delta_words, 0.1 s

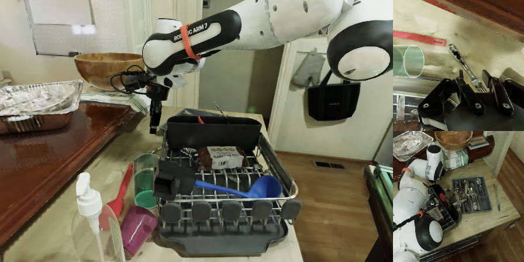R -140 350 710, -18 98 0, -19 -4 98, 42. Camera 454, 2 45 89, 100 -4 0

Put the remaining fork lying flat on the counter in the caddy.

R left 4 down 32 near 2 tipnear 1 ccw 1 tipright 1 open 1
